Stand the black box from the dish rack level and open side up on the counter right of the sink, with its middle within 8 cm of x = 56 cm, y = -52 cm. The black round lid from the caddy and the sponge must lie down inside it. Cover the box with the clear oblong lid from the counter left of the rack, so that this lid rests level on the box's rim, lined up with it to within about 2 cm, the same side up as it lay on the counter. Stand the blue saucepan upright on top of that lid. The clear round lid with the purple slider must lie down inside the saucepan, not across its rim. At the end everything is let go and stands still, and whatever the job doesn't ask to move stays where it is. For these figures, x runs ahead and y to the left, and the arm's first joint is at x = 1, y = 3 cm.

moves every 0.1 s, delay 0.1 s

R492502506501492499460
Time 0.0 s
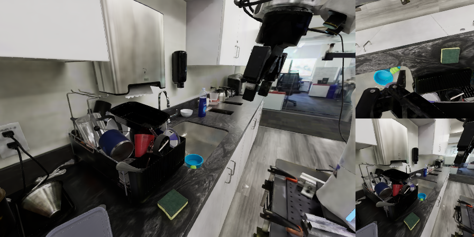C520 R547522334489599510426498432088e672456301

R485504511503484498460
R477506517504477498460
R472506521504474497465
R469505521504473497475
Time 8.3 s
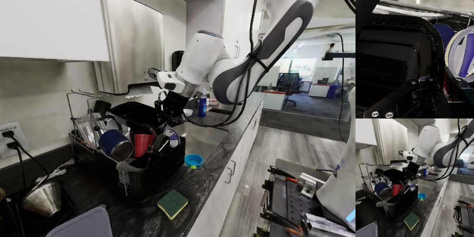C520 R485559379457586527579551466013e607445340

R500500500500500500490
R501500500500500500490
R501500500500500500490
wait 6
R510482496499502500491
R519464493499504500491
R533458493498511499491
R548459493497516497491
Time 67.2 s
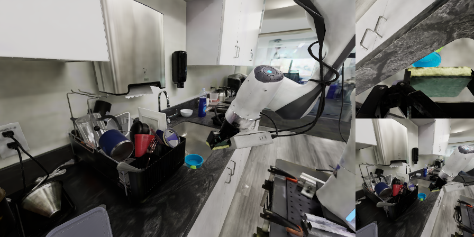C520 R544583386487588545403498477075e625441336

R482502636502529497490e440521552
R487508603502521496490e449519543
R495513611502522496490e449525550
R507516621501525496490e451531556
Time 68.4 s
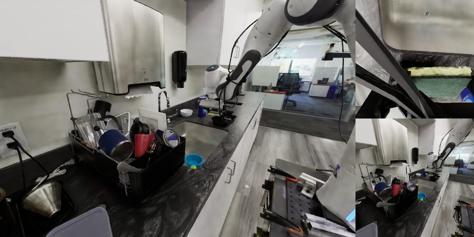C520 R567582487522588542413498549075e603461375

R550525576499517498490e492551548
R549524570499515498490e495550545
R540524556498512497490e497546538
R524521538498508497490e495537528
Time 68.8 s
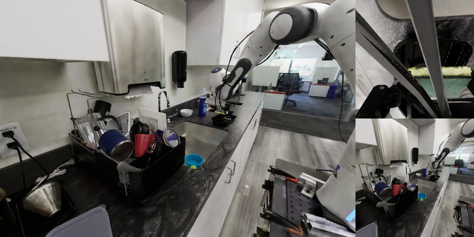C520 R584586507527588538422497562075e603470386

R506517521498505497490e493527518
R495513509498503497490
R491510502498502497490
R492509500498502497490
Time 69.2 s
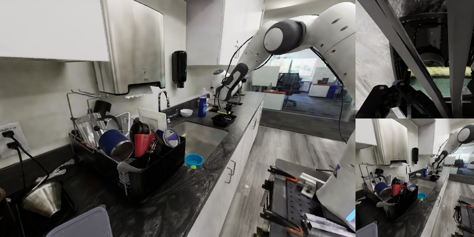C520 R590588515529588537425497566075e603476391

R493509498498502497490
R494510498498502497490
R494510498
R496507499
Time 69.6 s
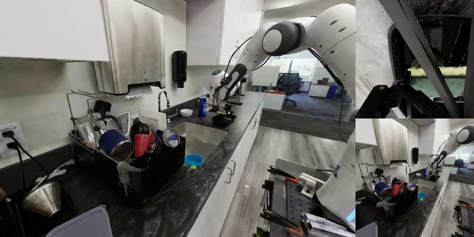C520 R588589515531588536425499566075e602477392

R498504500
hold
R502498501
R502498500
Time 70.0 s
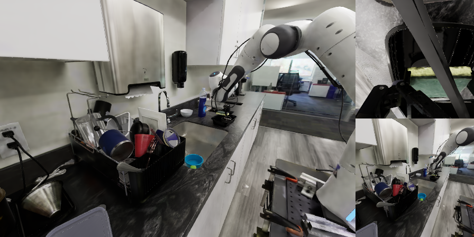C520 R587591515532588535426501567075e601479392

R502498500
R502499499
R502499499
R502499499
R502499499
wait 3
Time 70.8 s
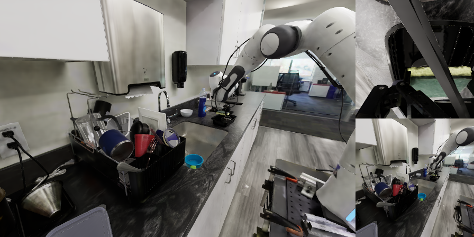C520 R588591515532588535426500568075e601480393

hold
R500514499
R500528499
R500536499
R499540501
R497538503
R497527506
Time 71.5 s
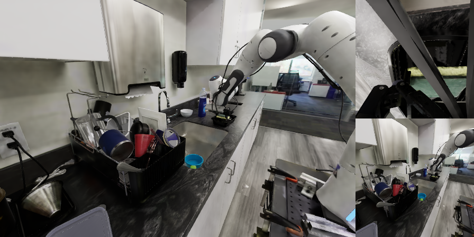C520 R589599513533589533427502568075e600483394

R497522508
R497518510502498501490
R497517511503498501490
R497513511503498501490
